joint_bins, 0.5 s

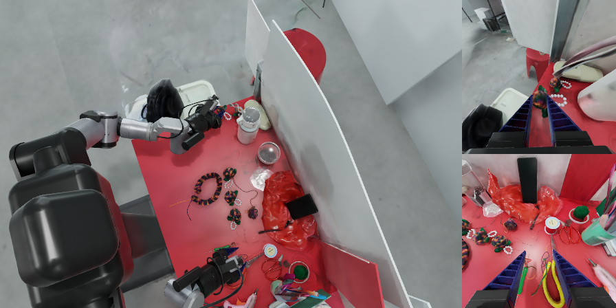R joints 7 -52 29 -128 3 47 -39, 355 -246 105, 76 10 -64, 14 -99 0, 58. L joints -18 32 -26 -90 -20 60 15, 499 348 75, 73 39 -56, 47 -88 0, 30. Camera 366 -113 1284, 8 21 -97, 93 -36 0

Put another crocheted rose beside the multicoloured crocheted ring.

128 128 128 128 128 128 128 142 134 118 113 110 115 136 131 59
